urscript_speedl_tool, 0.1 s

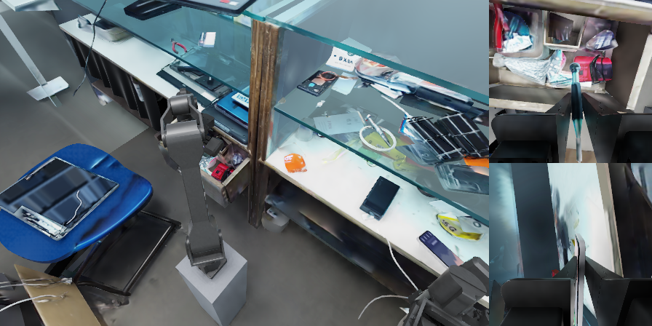R 493 629 159, 82 38 42, -33 92 -20, 6. L -148 731 633, 14 97 17, 83 -3 -56, 11. Camera 1126, 0 79 62, 100 0 0

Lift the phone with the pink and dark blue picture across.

speedl(in_tool([-0.004, -0.005, -0.002, 0.00, 0.00, 0.00]), a=5) # right
rq_move(255) # right
speedl(in_tool([0.005, -0.003, 0.012, 0.00, 0.00, 0.04]), a=5) # left
rq_move(255) # left
